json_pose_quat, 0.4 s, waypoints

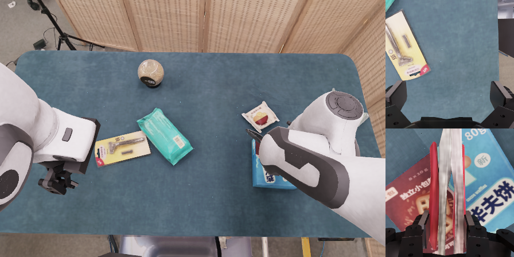R 461 -272 99, -1 1 -100, -84 54 1, 31. L 321 247 303, -5 1 -100, -100 2 5, 85. Camera 228 -11 828, 36 3 -93, 11 -99 1
{"right": {"position": [0.461, -0.272, 0.099], "rotation": [0.003, 0.481, -0.876, -0.005], "gripper": 0.031}, "left": {"position": [0.321, 0.247, 0.303], "rotation": [0.012, 0.699, -0.715, -0.022], "gripper": 0.085}}

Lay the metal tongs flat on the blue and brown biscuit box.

{"right": {"position": [0.445, -0.275, 0.081], "rotation": [0.001, 0.482, -0.876, -0.002], "gripper": 0.000}}
